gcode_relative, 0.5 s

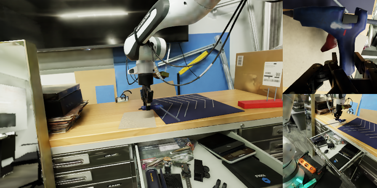R 687 127 73, -12 6 -99, -99 6 12, 31. Camera 73 357 298, 92 -31 -23, -33 -94 -7

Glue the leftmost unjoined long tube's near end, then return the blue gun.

G91 G1 X19.7 Y57.8 Z-14.8 A-1.3 B-4.1 C0.8 S0.0
